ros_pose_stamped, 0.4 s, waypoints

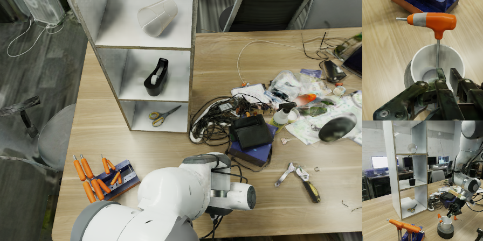R 425 -57 144, 20 65 -73, 95 -32 -2, 15. Camera 225 -68 1155, 46 1 -89, 1 -100 0
pose: {position: {x: 0.4250, y: -0.0568, z: 0.1438}, orientation: {x: -0.757, y: -0.541, z: -0.291, w: 0.222}}
gripper: {position: 0.0152}

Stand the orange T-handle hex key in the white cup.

pose: {position: {x: 0.4009, y: -0.1076, z: 0.2288}, orientation: {x: -0.754, y: -0.534, z: -0.309, w: 0.223}}
gripper: {position: 0.0589}
